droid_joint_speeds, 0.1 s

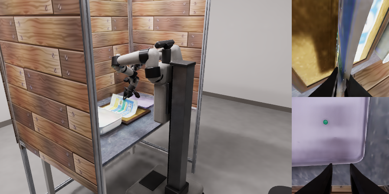R joints -73 42 -77 -74 4 19 -67, 558 -248 126, 0 0 -100, 100 5 0, 25. L joints -79 8 -93 -91 -36 -7 -90, 441 -12 103, 30 50 -82, -6 86 50, 9. Torso joints 579. Base. Camera -769 1193 739, 59 -73 -34, -78 -63 0

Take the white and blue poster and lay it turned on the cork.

[0.00, 0.00, 0.00, 0.00, 0.00, 0.00, 0.00, 0.71, -0.10, -0.50, -0.52, 0.53, 0.27, 0.05, 0.14, 1.00, 0.000, 0.000, 0.000, 0.00]
